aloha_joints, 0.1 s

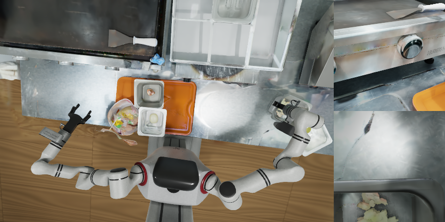R joints 40 59 -111 -42 -103 -86 6, 352 -528 84, 3 -9 -100, 35 93 -7, 3. L joints 20 -79 25 70 83 106 -110, 229 507 213, 75 -32 -58, -40 -92 0, 63. Camera 463 32 1169, -19 4 -98, 10 -99 -6
[0.351, -1.378, 0.439, 1.216, 1.447, 1.851, -1.918, 1.00, 0.697, 1.034, -1.934, -0.730, -1.799, -1.495, 0.108, 0.04]

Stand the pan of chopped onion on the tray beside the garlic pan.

[0.351, -1.378, 0.439, 1.216, 1.447, 1.851, -1.918, 1.00, 0.719, 0.983, -1.921, -0.749, -1.786, -1.545, 0.114, 0.00]
